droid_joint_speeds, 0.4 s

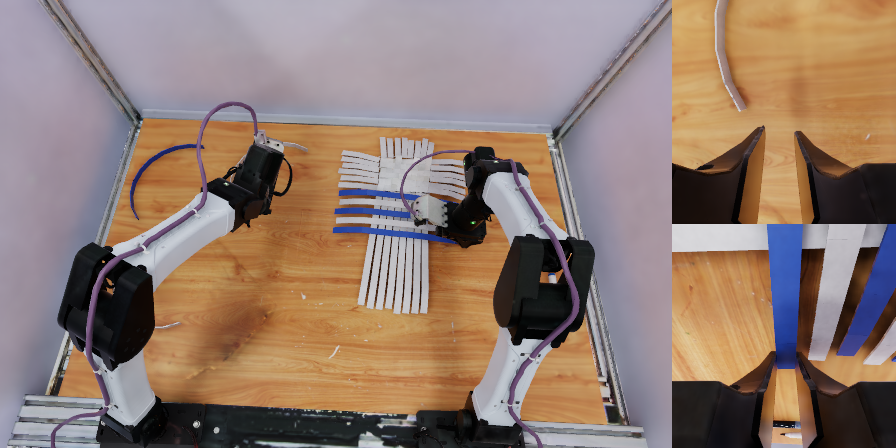R joints -3 124 94 -64 -8 -87, 389 -331 25, -7 15 -99, 99 -10 -8, 14. L joints -27 118 87 -24 -25 -6, 464 150 74, 64 15 -76, -12 -95 -29, 24. Camera 49 -48 855, 41 1 -91, 2 -100 0

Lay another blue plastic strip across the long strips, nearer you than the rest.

[0.00, 0.00, 0.00, 0.00, 0.00, 0.00, 1.00, 0.25, 0.25, 0.51, -0.52, 0.23, -0.43, 0.72]
